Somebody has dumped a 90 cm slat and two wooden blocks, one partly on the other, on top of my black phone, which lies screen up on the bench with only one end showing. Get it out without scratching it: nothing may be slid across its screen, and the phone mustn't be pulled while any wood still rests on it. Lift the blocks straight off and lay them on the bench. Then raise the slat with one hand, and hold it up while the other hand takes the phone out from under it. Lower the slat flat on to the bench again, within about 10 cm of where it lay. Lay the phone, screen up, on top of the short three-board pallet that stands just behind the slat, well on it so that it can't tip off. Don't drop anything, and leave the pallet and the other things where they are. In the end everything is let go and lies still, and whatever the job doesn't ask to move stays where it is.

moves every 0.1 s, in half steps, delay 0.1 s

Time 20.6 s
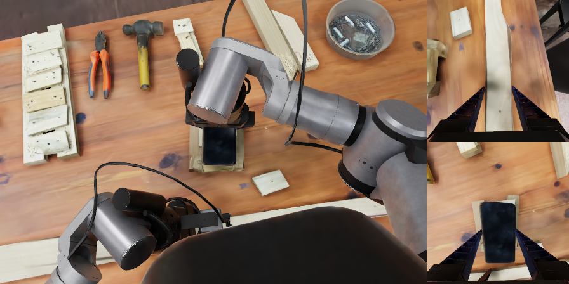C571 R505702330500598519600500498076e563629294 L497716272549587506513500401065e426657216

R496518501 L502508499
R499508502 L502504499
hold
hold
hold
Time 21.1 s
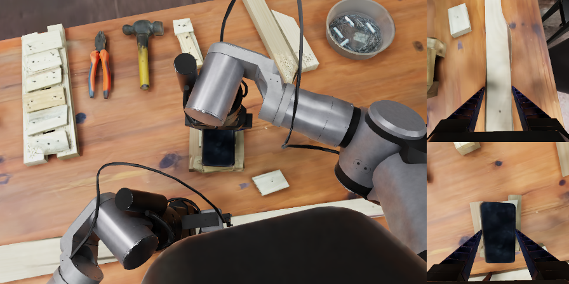C571 R504705330501598519600500497076e561629293 L497717272549587506513500401065e426658216

R500506500
R500510500
R501512498
R500510500
R500510500
R500508500
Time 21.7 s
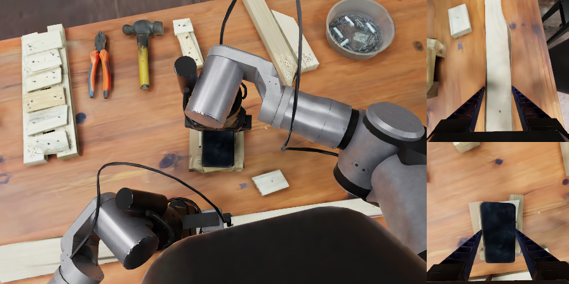C571 R504707330500598519600500497076e561630293 L498717272549587506513500401065e427658216

R500508500
R500500500
hold
hold
R502498499
R502496499
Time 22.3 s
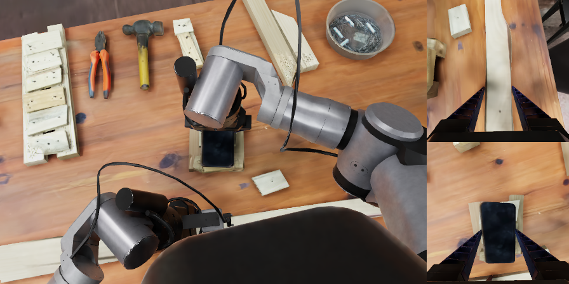C571 R504707330500598519600500498076e561630293 L498717272549587506513500401065e427658216

R502496501
hold
R500498500500500500523 L500500500499500502524
R500498500500500500523 L500500500499500502524
R500498500500500500519 L500500500500500500520
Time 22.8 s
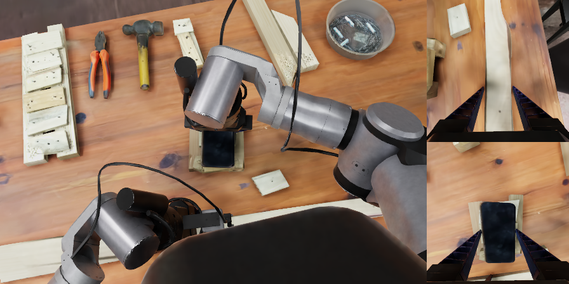C571 R504707330500598519600500498095e561630293 L498717272548587506513500401085e427658216

hold
hold
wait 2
R500478500 L500482500
R500456500 L500464500
R497438489 L493440502
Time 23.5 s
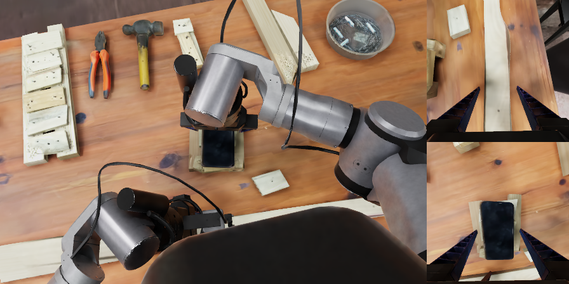C571 R505704330501598519600500497098e562629294 L498715272548587505513499401088e426657217

R498432472 L483424501
R496446472 L476432503
R495462476e513472512 L472446502
R497478480e511470514 L475462499
R501484490 L481470501
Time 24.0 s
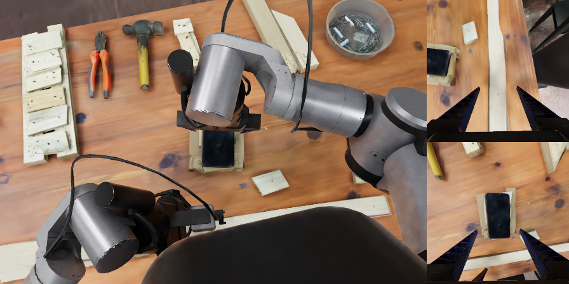C571 R504690324500598519600500497098e564623297 L492699271549587506513499401088e421654220

R500494494 L485480500e472478511
L489486501e469476512
Re504484507 L496492499
Re505484506
R503502503
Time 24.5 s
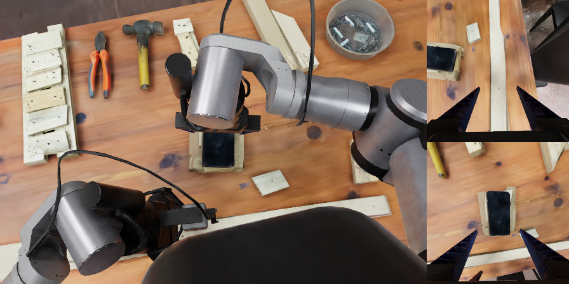C571 R504689323500598519600500498098e565620298 L490696271548587506513500401088e417651221

hold
hold
hold
hold
hold
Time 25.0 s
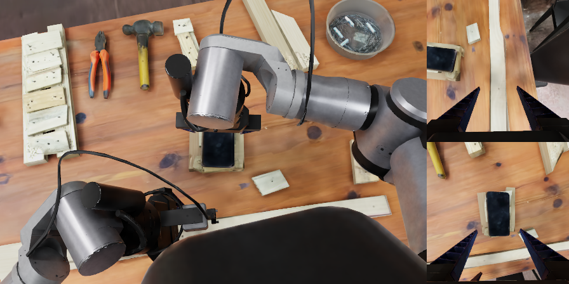C571 R504689323500598519600500498098e565620298 L490696271548587506513500401088e417651221

hold
hold
hold
hold
hold
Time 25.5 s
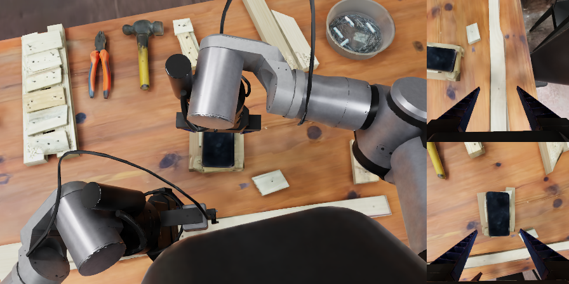C571 R504689323501598519600500498098e565620298 L490696271548587506513500401088e417651221

hold
hold
hold
hold
hold
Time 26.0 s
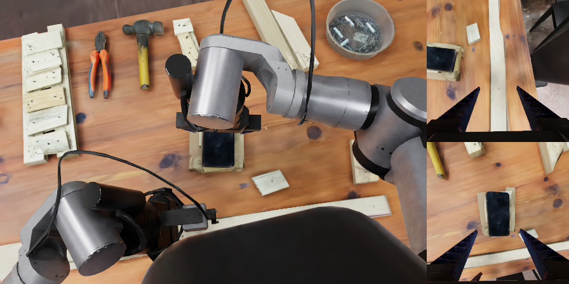C571 R504689323501598519600500498098e565620298 L490696271548587506513500401088e417651221

hold
hold
